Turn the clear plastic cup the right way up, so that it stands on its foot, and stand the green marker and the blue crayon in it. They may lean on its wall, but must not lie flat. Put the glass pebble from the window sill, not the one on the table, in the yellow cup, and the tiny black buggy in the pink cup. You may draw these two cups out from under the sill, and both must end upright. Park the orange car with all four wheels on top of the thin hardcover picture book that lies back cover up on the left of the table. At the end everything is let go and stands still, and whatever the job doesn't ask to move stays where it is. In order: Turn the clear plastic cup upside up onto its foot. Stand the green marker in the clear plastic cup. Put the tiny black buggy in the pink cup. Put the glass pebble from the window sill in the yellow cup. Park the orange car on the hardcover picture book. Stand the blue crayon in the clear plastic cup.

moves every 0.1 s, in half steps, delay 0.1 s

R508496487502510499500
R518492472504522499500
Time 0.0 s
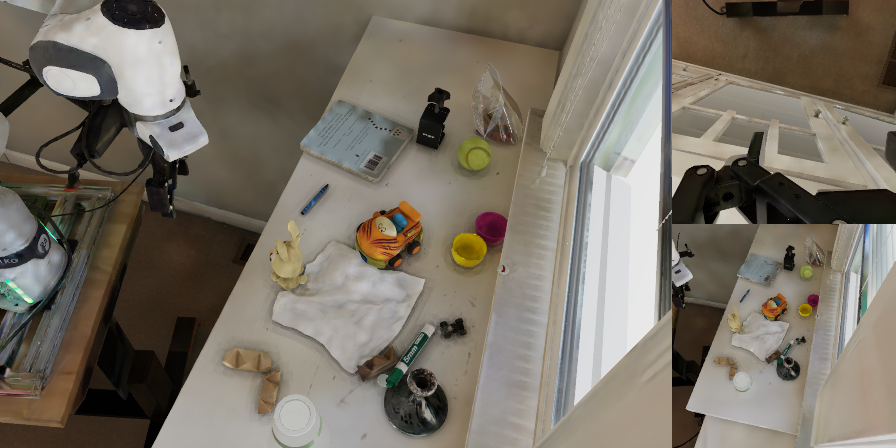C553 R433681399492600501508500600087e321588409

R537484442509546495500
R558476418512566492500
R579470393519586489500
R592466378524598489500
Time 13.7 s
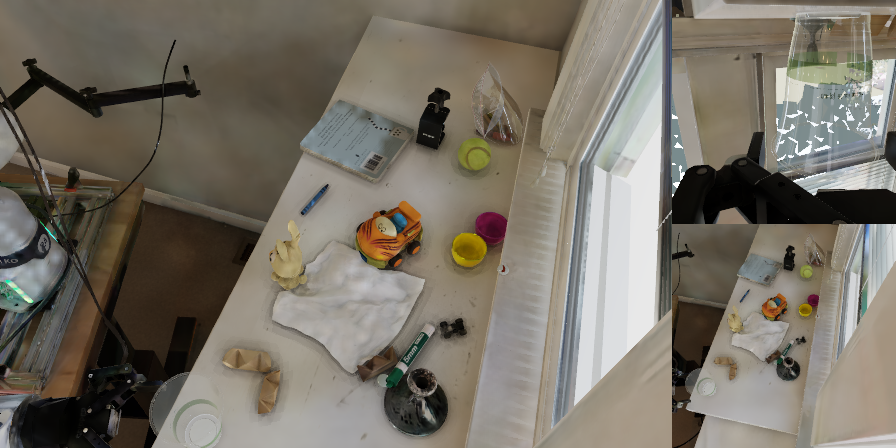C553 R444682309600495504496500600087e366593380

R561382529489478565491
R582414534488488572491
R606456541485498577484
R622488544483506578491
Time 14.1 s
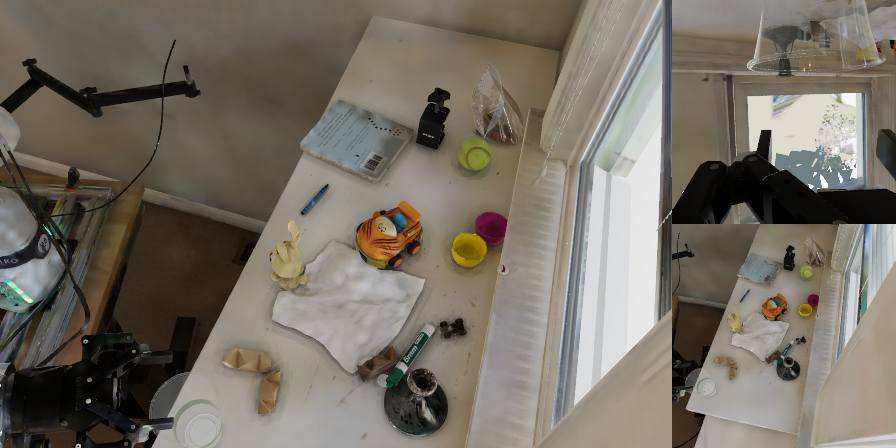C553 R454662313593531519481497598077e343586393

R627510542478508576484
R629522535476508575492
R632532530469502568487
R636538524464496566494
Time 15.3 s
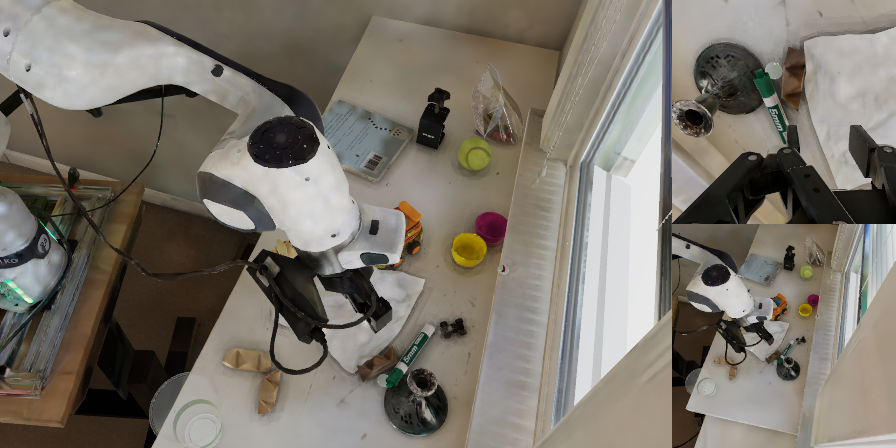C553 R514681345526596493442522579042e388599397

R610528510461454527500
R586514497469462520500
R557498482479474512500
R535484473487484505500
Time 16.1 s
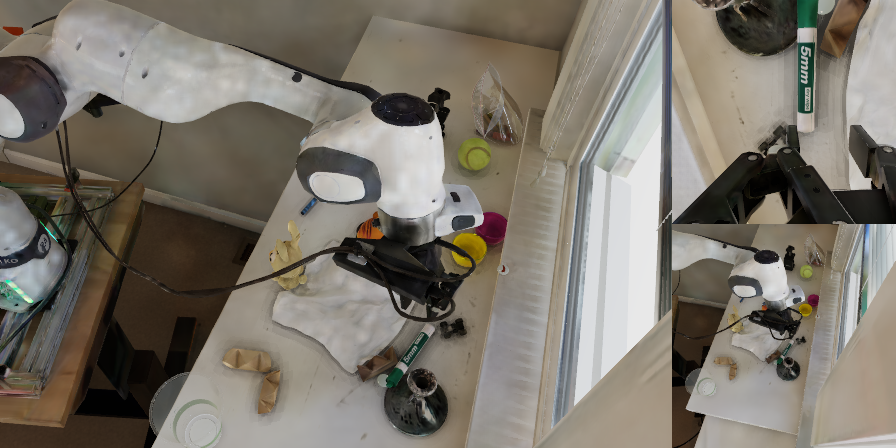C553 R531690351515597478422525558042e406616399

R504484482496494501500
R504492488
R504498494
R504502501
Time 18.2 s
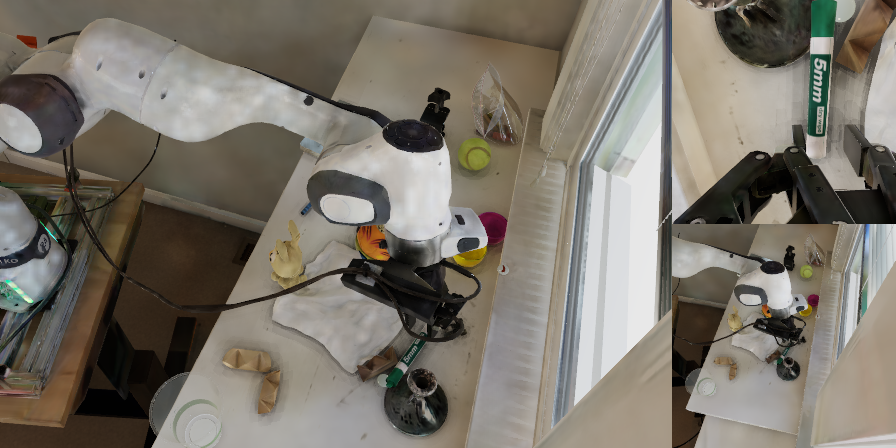C553 R533699347512596476420524556035e410621398

R515508499502504493500
R513502500502504493500
R511502500502504493500
R511502500502504493500
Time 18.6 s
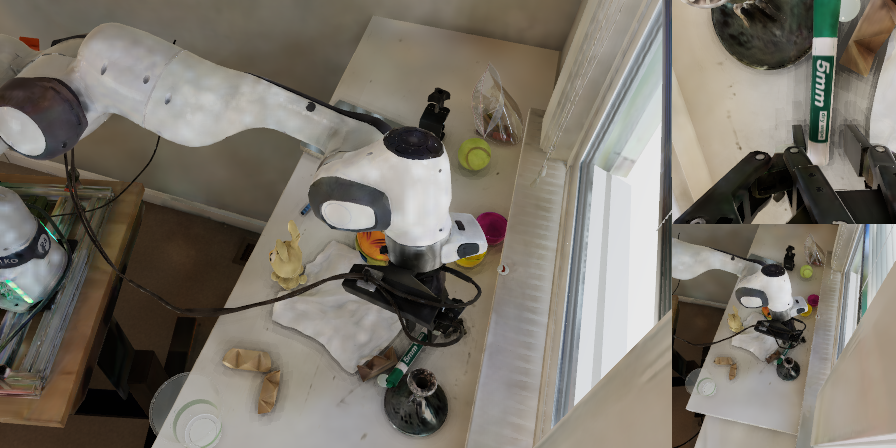C553 R533701347512596476421524556035e411622398

R508508499501504496500
R504514499
R500516500500502500465
R501512502500500500465
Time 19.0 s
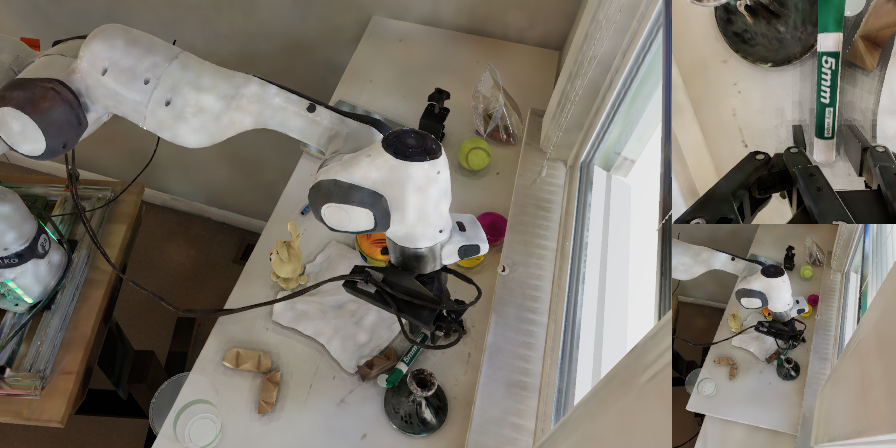C553 R534701346514596477422525557033e411622397

R501508502500500500468
R501504502500500500477
R498478505500500500483
R496454508498500501484
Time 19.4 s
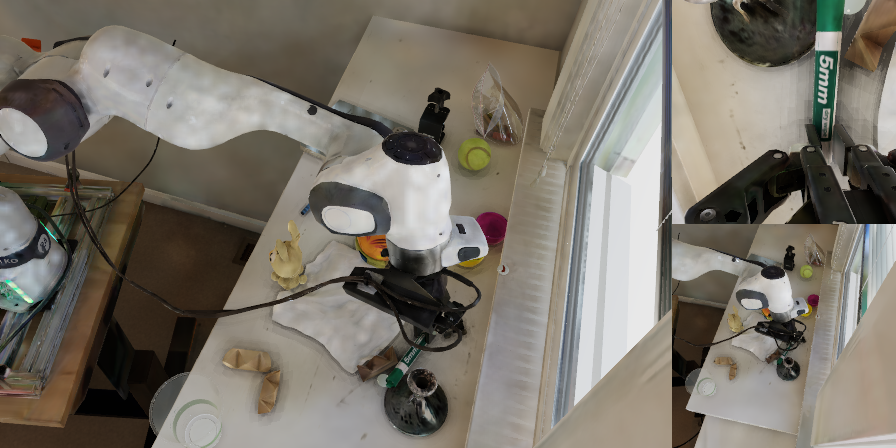C553 R534702346514596477422525557016e411622398

R495434510498500501484
R490422514
R486440514e483476500
R484462510e486480496
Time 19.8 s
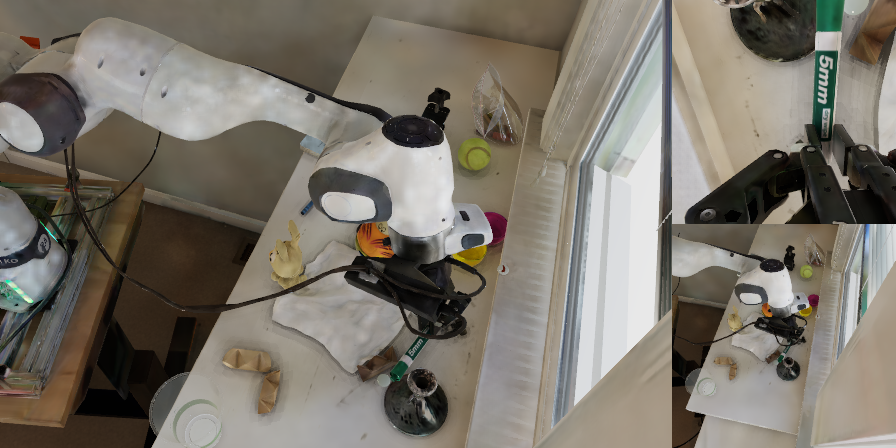C553 R535694347516596476422527557016e410621398

R485482505
R485492501
R485496499
R487494498
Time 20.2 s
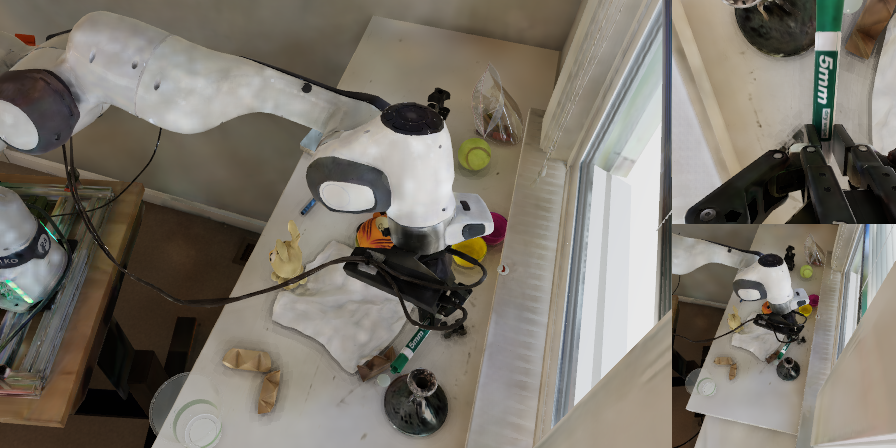C553 R535692348516596477422527557016e409620398

R489492500
R492492501
R496494501
hold
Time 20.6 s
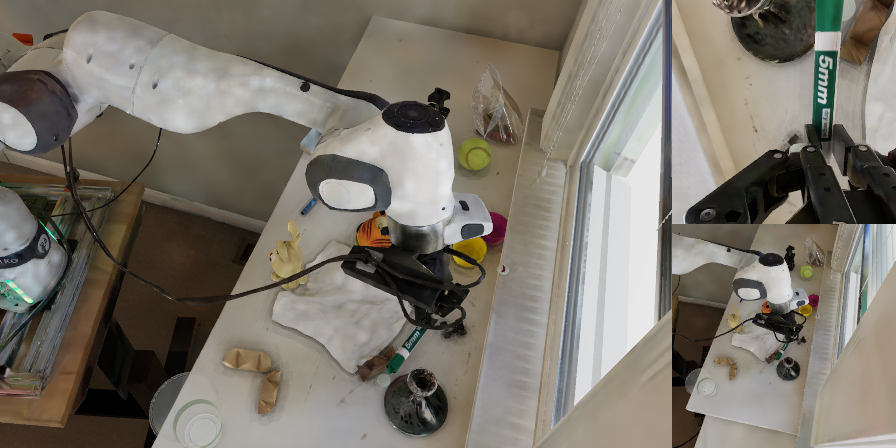C553 R534691348514596476422525557016e409620398

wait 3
R487486494504502494490
R474468488509506488490
R444430475518512479490
R419398469525516468490
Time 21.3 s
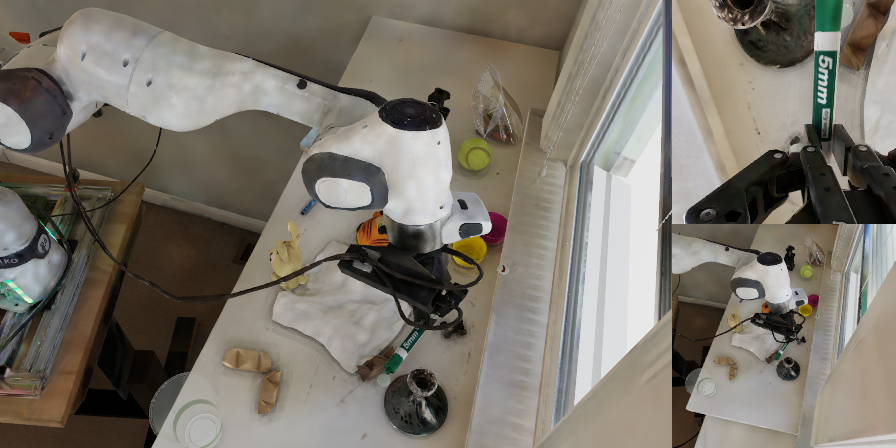C553 R533689347514596476423526558016e408618397

R389368463535520460490
R366352463541522454490
R347356463544524450490
R339368464544524446490
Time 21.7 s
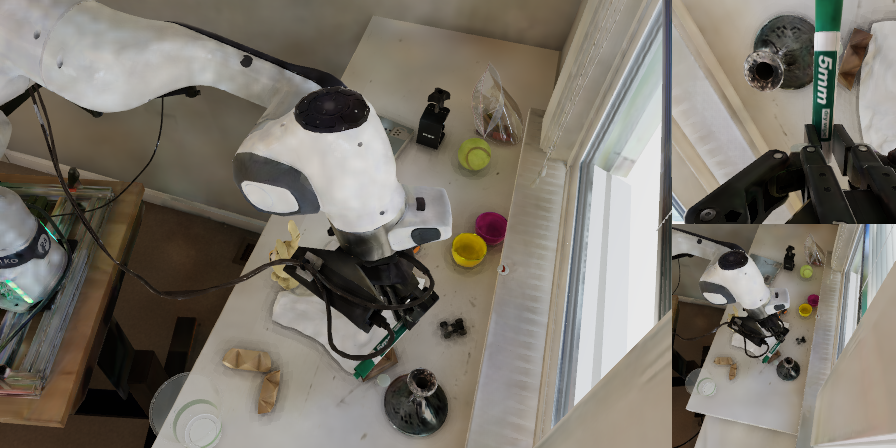C553 R523671338528595485435530570016e394604394

R332396464544524444490
R331418460545526442490
R328450453544528440490
R326470447544532440490
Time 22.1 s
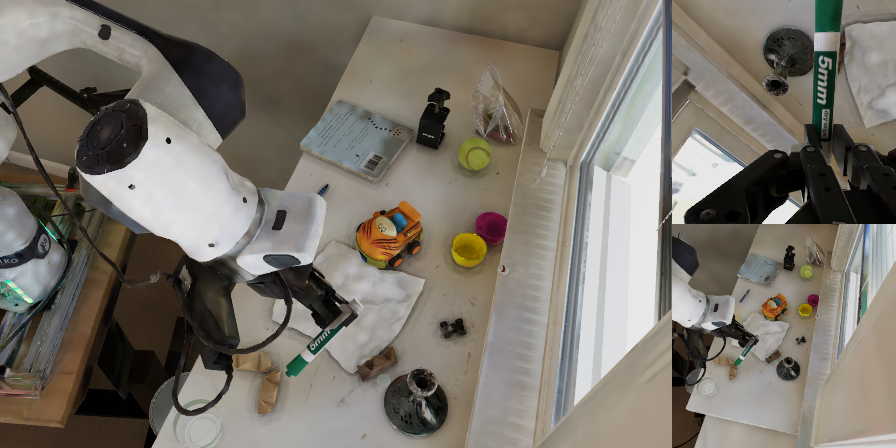C553 R500648328555583503457526587016e366589395

R327494443544534440490
R327508443542534440490
R341516448538532446490
R356518454534530452490
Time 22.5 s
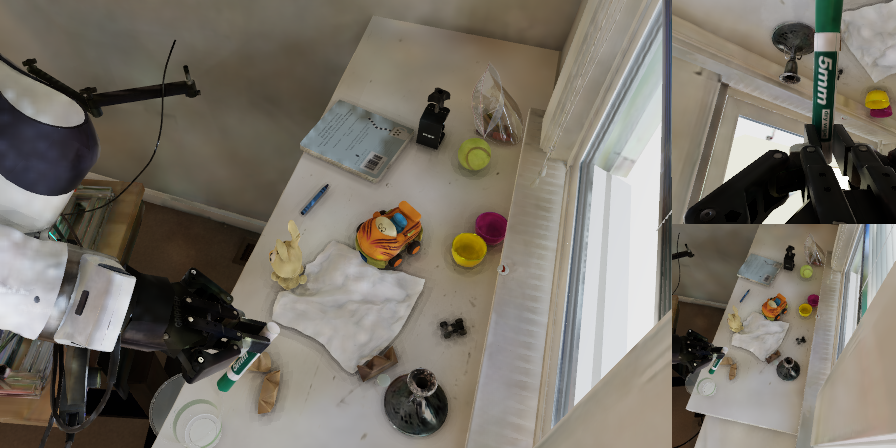C553 R476643317578561509479513597016e345585397

R391516467526524461490
R416514479521518469490
R450512492512510481490
R472512499507506489490
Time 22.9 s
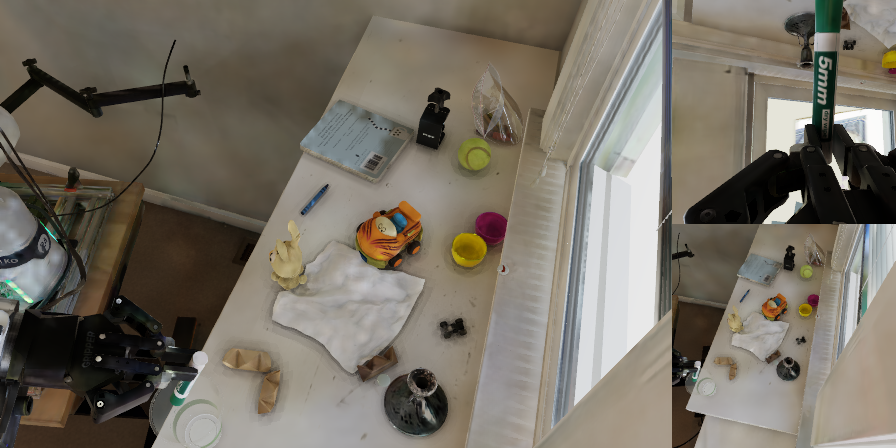C553 R460644311589545506492502600016e334586398

R486512503502502493490
R492514501
R491516499
R491516499
